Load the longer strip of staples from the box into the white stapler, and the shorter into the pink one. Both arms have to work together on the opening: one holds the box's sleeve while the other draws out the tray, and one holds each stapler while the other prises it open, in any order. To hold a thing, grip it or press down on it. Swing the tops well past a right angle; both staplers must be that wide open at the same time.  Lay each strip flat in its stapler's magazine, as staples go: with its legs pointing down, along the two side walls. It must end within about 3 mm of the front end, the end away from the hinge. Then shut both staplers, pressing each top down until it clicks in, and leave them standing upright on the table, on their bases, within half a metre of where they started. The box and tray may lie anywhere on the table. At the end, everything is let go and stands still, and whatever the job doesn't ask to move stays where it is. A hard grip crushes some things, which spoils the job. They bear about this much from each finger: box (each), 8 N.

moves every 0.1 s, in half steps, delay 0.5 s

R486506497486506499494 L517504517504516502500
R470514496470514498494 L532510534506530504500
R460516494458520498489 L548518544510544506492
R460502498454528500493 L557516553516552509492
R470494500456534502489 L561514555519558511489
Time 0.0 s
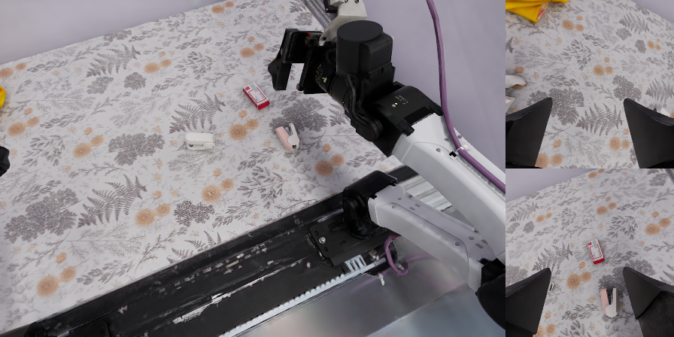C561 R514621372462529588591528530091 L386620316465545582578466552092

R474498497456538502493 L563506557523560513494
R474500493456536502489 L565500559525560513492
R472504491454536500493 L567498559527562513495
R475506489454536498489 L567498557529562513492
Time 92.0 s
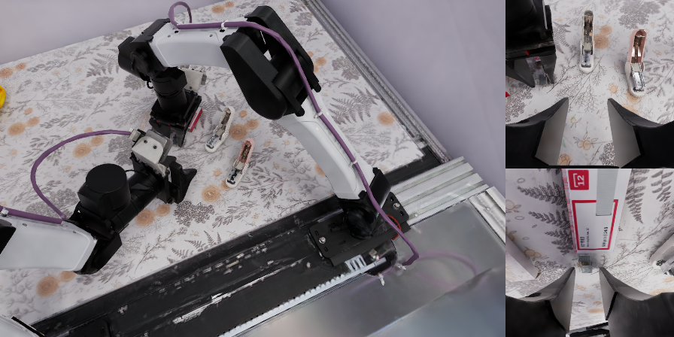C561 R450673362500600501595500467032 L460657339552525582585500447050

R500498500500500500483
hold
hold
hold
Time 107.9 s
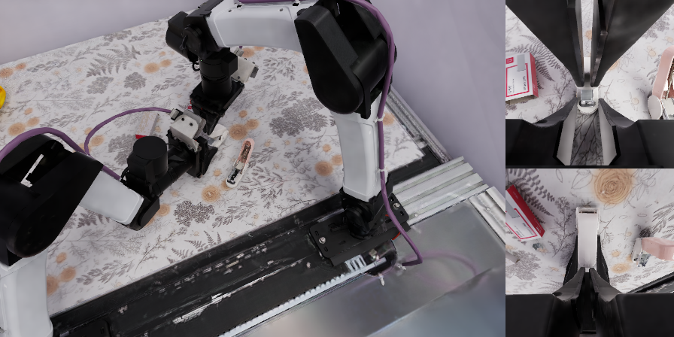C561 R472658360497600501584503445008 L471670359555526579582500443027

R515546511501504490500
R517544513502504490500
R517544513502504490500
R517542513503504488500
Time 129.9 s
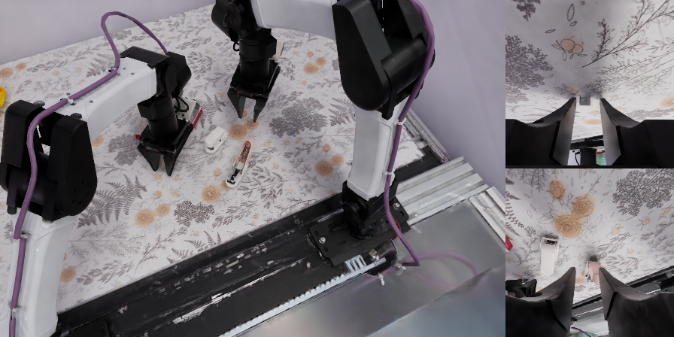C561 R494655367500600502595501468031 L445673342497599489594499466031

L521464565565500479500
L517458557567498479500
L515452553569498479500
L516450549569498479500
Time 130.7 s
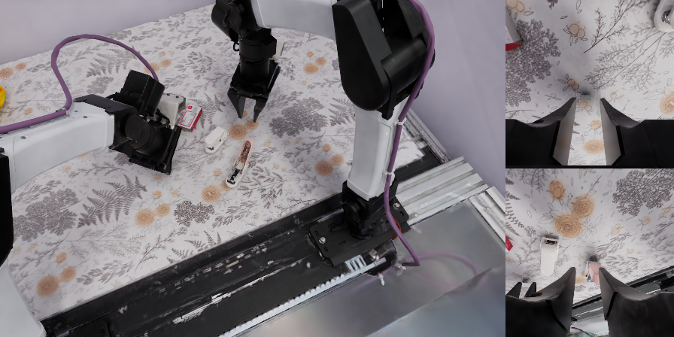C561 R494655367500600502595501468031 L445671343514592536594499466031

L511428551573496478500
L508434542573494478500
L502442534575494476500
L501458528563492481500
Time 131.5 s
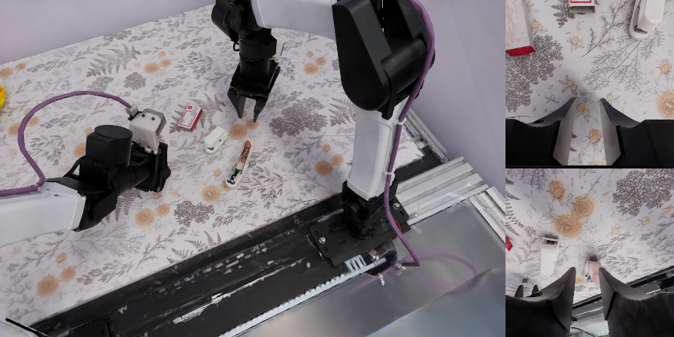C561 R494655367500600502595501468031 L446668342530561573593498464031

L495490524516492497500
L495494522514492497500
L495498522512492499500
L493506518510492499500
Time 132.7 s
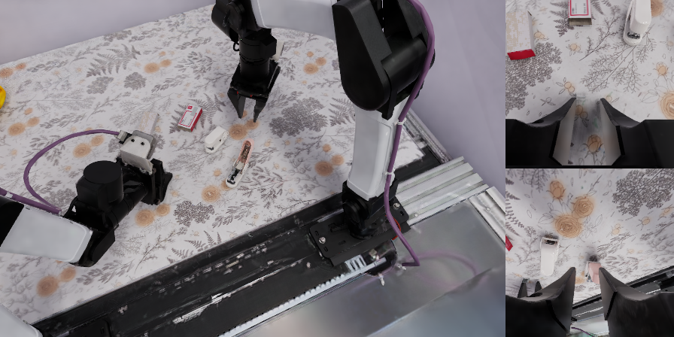C561 R494655367500600502595501468031 L446670341534540585593498463031

L499490514504496500500
L501488512
L505488510
L506490508
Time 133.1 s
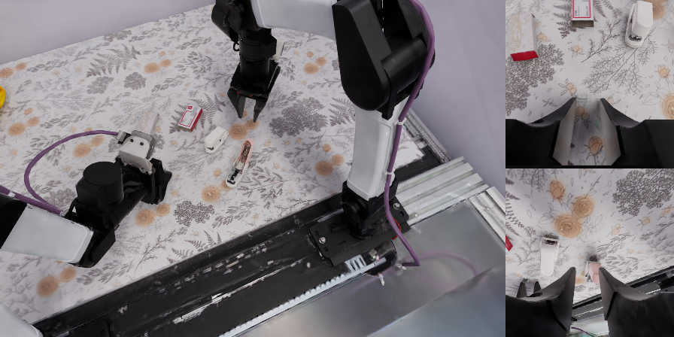C561 R494655367500600502595501468031 L445670342533539586593499465031

L504494502
hold
hold
hold
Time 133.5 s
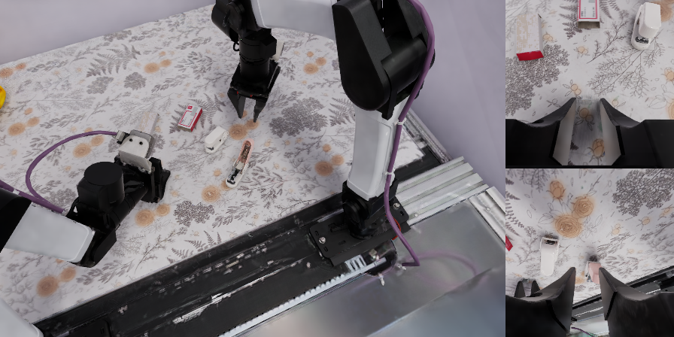C561 R494655367500600502595501468031 L444670343530538587594500467031

L498504500
L494508500
L496512500
L496514500
L498514500
L498512500
L498508502
L498506502
L498506502
L498506500
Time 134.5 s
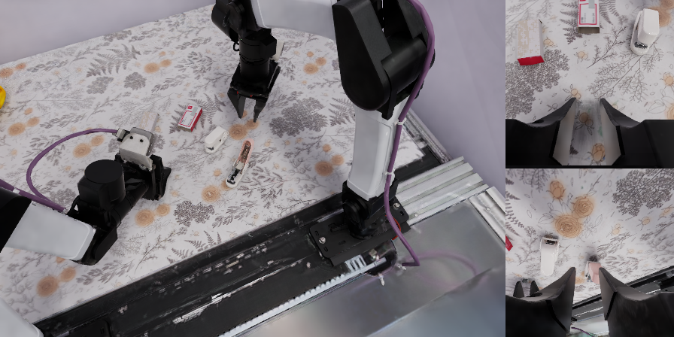C561 R494655367500600502595501468031 L445669344531537588594500467031

hold
hold
hold
L498504498500500500476
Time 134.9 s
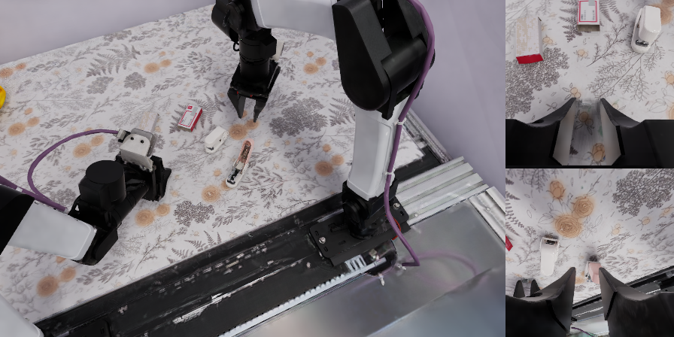C561 R494655367500600502595501468031 L445670344530538587594500467031

L498504496500500500476
L498504496500500500483
L498504496
L498506496
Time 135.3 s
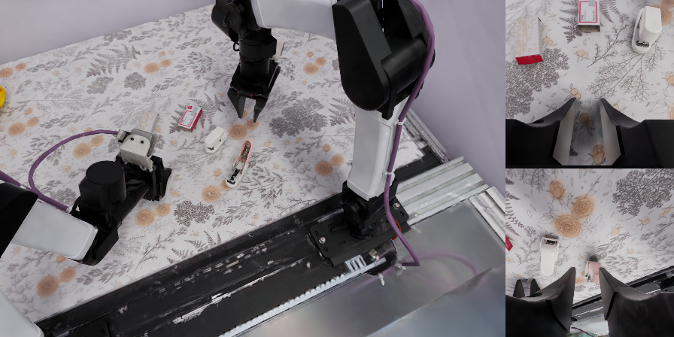C561 R494655367500600502595501468031 L445670344531537588594500467031

L498506496
L498506496498500502504
L498504496
L498504496
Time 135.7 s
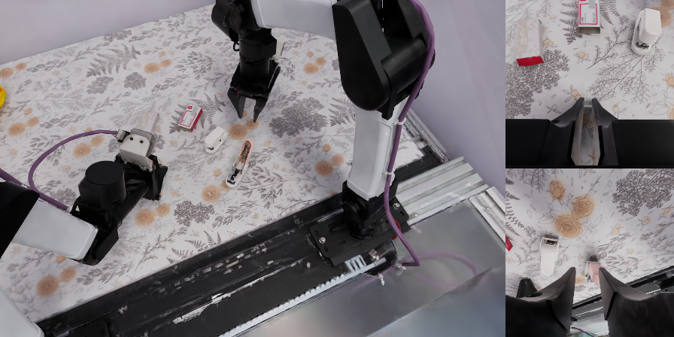C561 R494655367500600502595501468031 L445670345531536588594500467011

L498504496
L498504496
L498504496
L498504496
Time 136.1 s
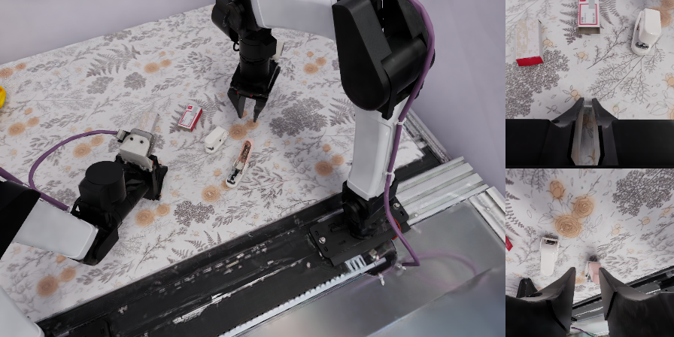C561 R494655367500600502595501468031 L445670344531536588594500467011

L498504496
L498504496
L498504496
L498504496
L498504496
L498504498
L498504498
L498504498
L498504498
L498504498
L498504498
L498504498
L498504498
L498504498
L498504498
L498504498
L498504498
hold
L500496498
L500486498
L500484498492500502500
L502480502490500503500
L506482508478500507500
L511484517467502510500
L515486523459502514500
L515488519455502514500
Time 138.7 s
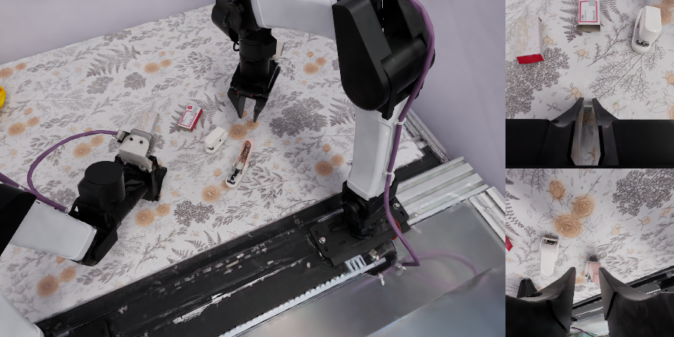C561 R494655367500600502595501468031 L444670343530539587594500467012

L511490513453502516500
L510492506451502516500
L510494506449502515500
L508502506449502515500
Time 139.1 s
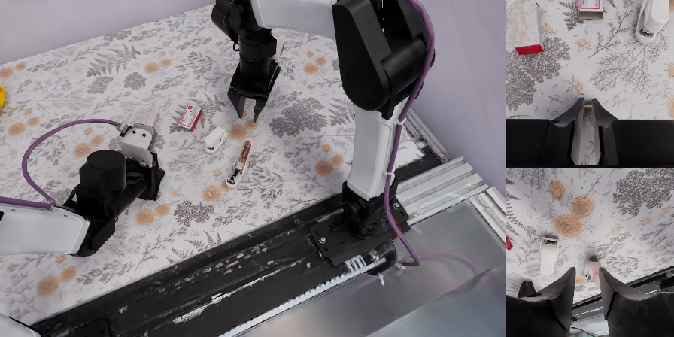C561 R494655367500600502595501468031 L444670343528551581595500468012

L506512502445502517500
L502514498445502517500
L504508498445502517500
L504504500447502517500
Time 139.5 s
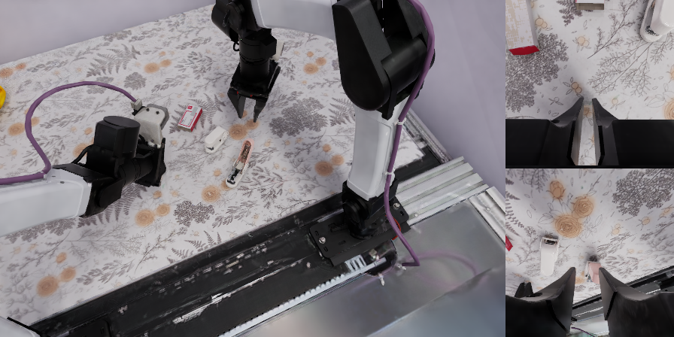C561 R494655367500600502595501468031 L445669344522571567595501468012

L504502498447502517500
L502504496447502517500
L500504494445500517500
L500504492445500517500
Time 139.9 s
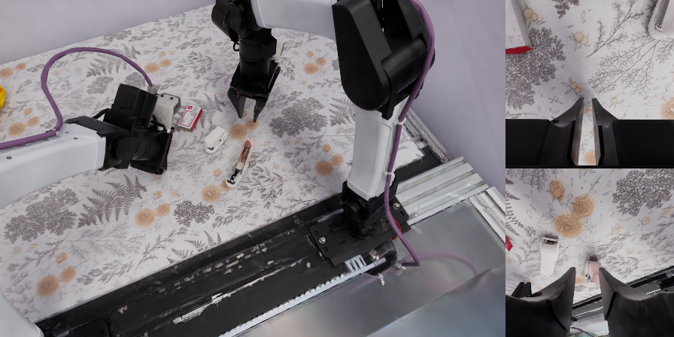C561 R494655367500600502595501468031 L445670345514588545595501467012

L499502490443500517500
L497502484443500517500
L497504480455500514500
L495508476465500510500
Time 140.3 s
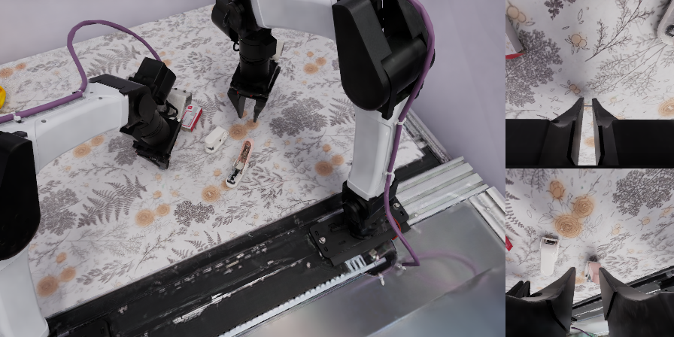C561 R494655367500600502595501468031 L446671346506598521594502467012

L493508474478500505500
L499510490490500501500
L504510502
L506510508
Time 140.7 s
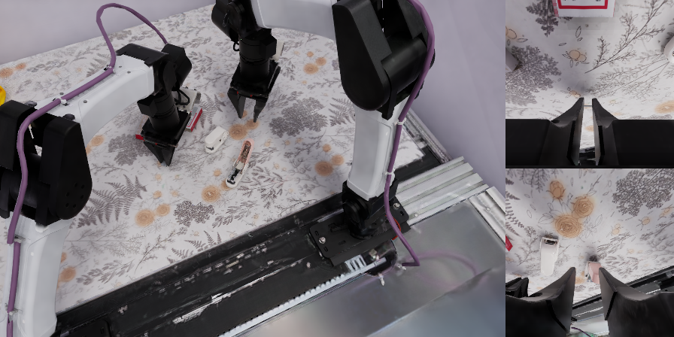C561 R494655367500600502595501468031 L447672349497600497594502466012

L506510508
L506510508
L506510508
L506510508
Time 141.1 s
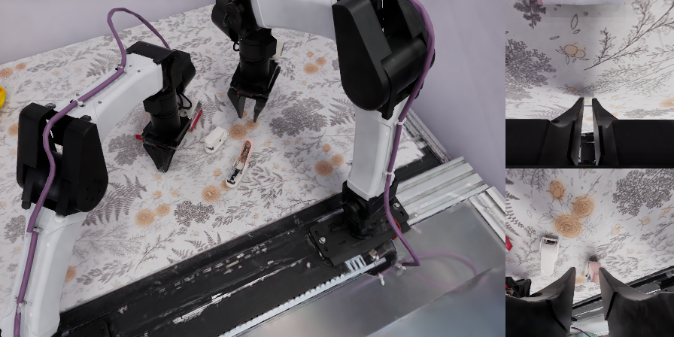C561 R494655367500600502595501468031 L445673345493599485594502466012

L506510508
L506510508
L505506510
L505500512
L505500510
L504500508
L502500506
L502500504
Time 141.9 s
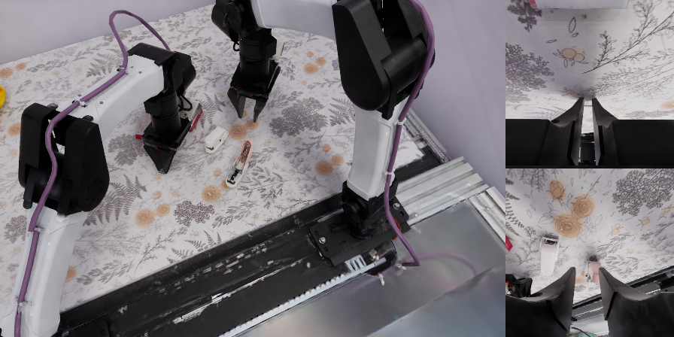C561 R494655367500600502595501468031 L445674344493598484594501466012

hold
hold
hold
L500498500500500500521
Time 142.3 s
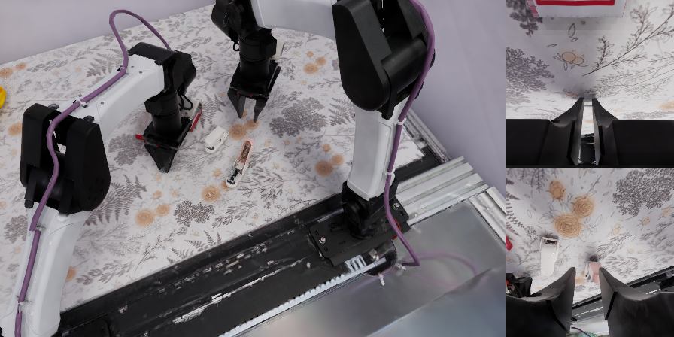C561 R494655367500600502595501468031 L446674345494599484594501466012

L500498500500500500521
L500498500500500500517
hold
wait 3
L502490500
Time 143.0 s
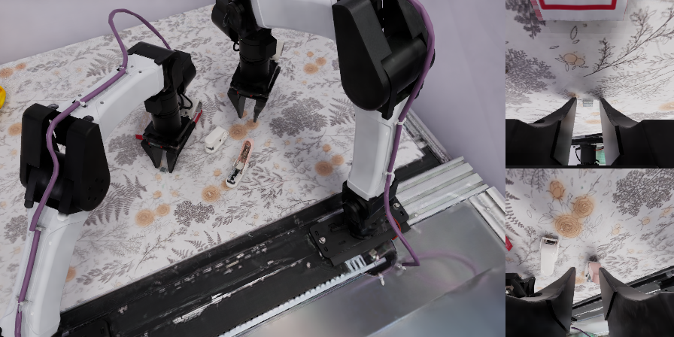C561 R494655367500600502595501468031 L446674345494599485594501466031

L502480500
L502472498
L500470492
L505472480504500498500
L513474473514502493500
L526476467529502487505
L539460480549502480505
L562452507563504473507
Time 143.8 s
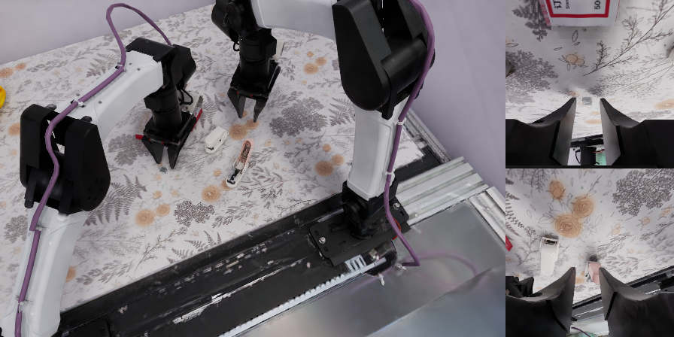C561 R494655367500600502595501468031 L447672348495599488594501466031

L573456524570504469500
L576464534570502469505
L573474532566500471500
L573470528564498471505
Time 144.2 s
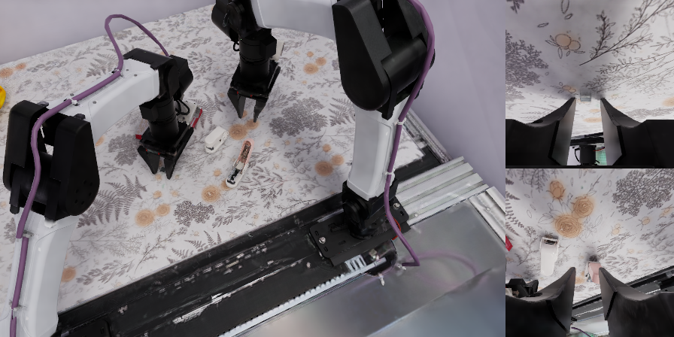C561 R494655367500600502595501468031 L445673339496599489594500465035

L573460528566498469500
L567452521568496469505
L563446515568496469500
R479502489 L559444513570496469505
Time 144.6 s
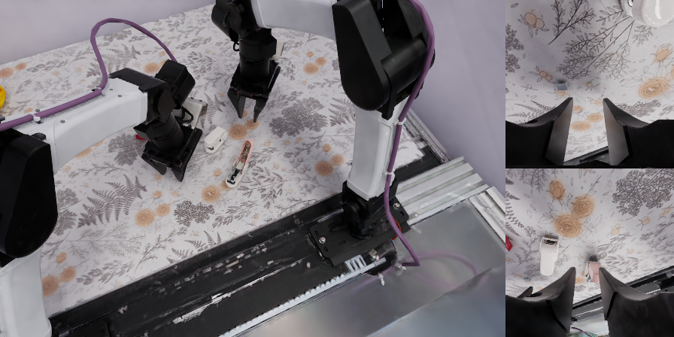C561 R494655367500600502595501468031 L453669338507599513592499461040

R459506480500498500500 L560444511570496467500
R435510471 L553444513566494469500
R414516464 L549442516562492469500
R408516467 L545438520558492471500
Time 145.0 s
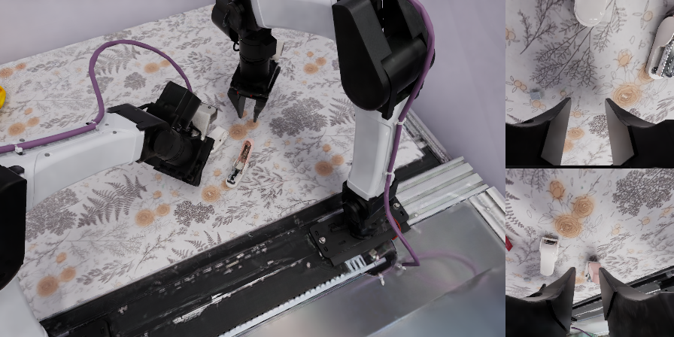C561 R494655367500600502595501468031 L462669336519592535591497458045

R403512471502506504500 L541438518556492471500
R403508473504508504500 L539436512554492471500
R403508475504508506500 L536436508552492471500
R401510473504508504500 L534434504552492471500
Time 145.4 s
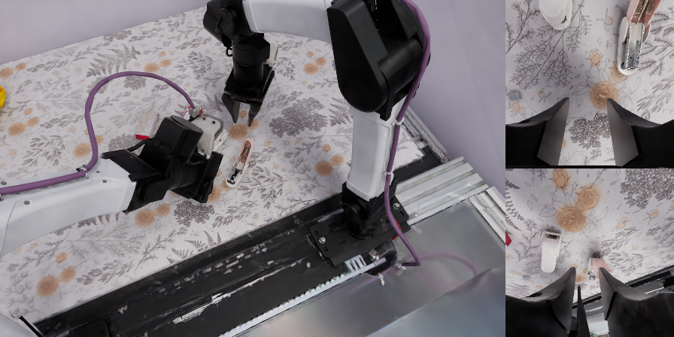C561 R489656363501600501595500469031 L469667332529579554589498455049

R401512471502506504500 L532434502554492469500
R403512471502506504500 L530432502552492469500
R406512467502506502500 L524446499552492469500
R412510464500506502500 L516460501550492470500
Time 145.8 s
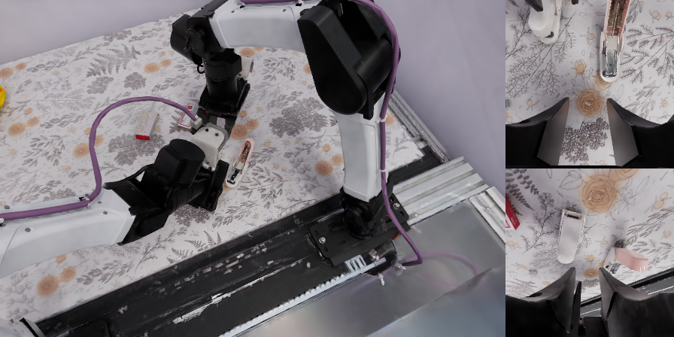C561 R477659357502600500596499471031 L474666331536565567588500453049

R418510466500506500500 L508476498545492472500
R441506473500506500500 L502484500535492480500
R455508478498506500500 L501484510529492481500
R467508482498506498500 L505478520525492481500
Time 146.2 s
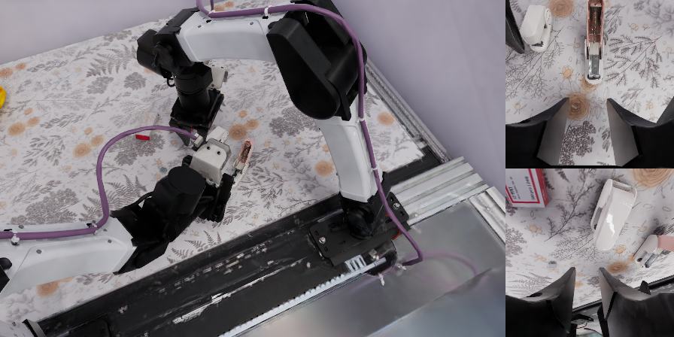C561 R463661352500600501596500471031 L478664328541550576588501452049

R467508484 L501488520519494485500
R467510482 L497498516515494489500
R475508483 L497488512512494491500
R483510487 L498478510512494491500
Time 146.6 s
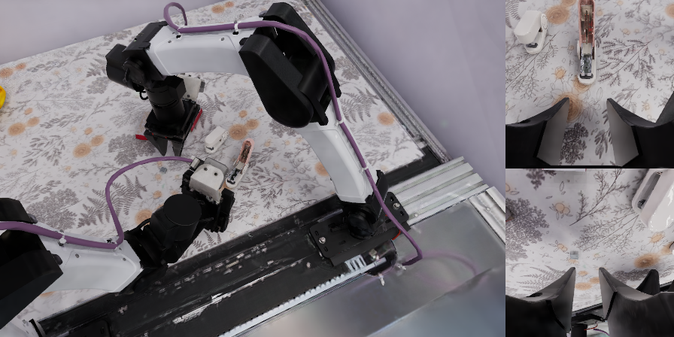C561 R452663348499600502595501470031 L480667327544537582588501452049

R486512493 L498472510512494491500
R488516493 L498470510512494491500
R488520493 L496472510512494493500
R488526493 L494474508510494493500
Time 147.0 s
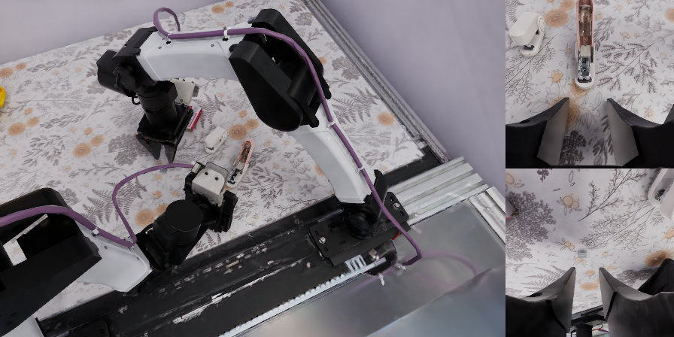C561 R448665346500600501595500469031 L481670328545532584588501453049

R488524493 L494478506508496494500
R490522494 L494486502506496496500
R494520492 L494494500
R497518490 L494498498
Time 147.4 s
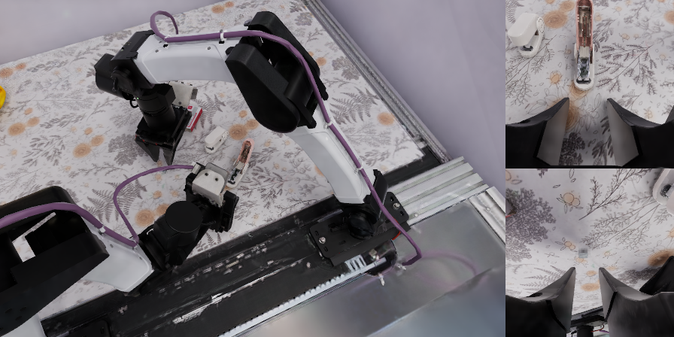C561 R447666346501600501595500468031 L482669329545530584588500453049

R497516490
R497516490 L500502496
R498516492
R498512494
